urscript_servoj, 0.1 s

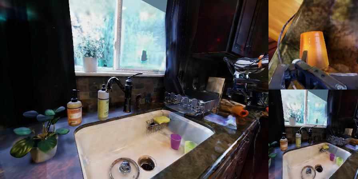R joints 81 -64 -108 -74 -58 88 25, 359 -578 114, -15 14 -98, 84 54 -6, 88. Camera 122 604 324, 81 -54 -20, -54 -84 7
servoj([1.4128, -1.1233, -1.8846, -1.2877, -1.0124, 1.5367, 0.4416])
rq_move(0)

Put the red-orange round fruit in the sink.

servoj([1.5023, -1.1485, -1.9114, -1.0753, -1.0096, 1.4699, 0.3634])
